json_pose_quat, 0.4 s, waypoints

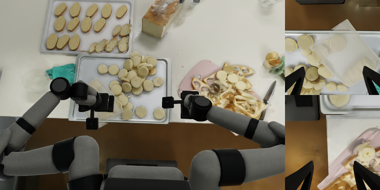R 315 -173 157, 4 2 -100, 100 -2 4, 59. L 313 184 162, 0 -8 -100, 2 100 -8, 89. Camera -2 17 1204, 34 -1 -94, 1 -100 1
{"right": {"position": [0.315, -0.173, 0.157], "rotation": [0.007, 0.716, 0.698, 0.020], "gripper": 0.059}, "left": {"position": [0.313, 0.184, 0.162], "rotation": [0.001, 0.010, 0.999, -0.042], "gripper": 0.089}}

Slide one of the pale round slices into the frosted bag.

{"right": {"position": [0.320, -0.053, 0.130], "rotation": [-0.048, 0.696, 0.711, 0.086], "gripper": 0.062}, "left": {"position": [0.330, 0.278, 0.186], "rotation": [-0.003, 0.012, 0.994, -0.107]}}
